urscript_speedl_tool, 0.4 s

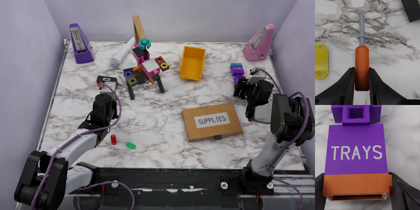R 417 889 621, 2 32 95, 100 1 -2, 55. L -183 859 490, 3 49 87, 100 0 -4, 12. Camera 936, 1 87 50, 100 -1 0

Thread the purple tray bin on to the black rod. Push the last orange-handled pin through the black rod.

speedl(in_tool([-0.007, -0.003, -0.006, 0.00, -0.04, -0.01]), a=5) # right
rq_move(126) # right
speedl(in_tool([-0.004, -0.001, 0.002, 0.00, -0.01, -0.01]), a=5) # left
rq_move(255) # left
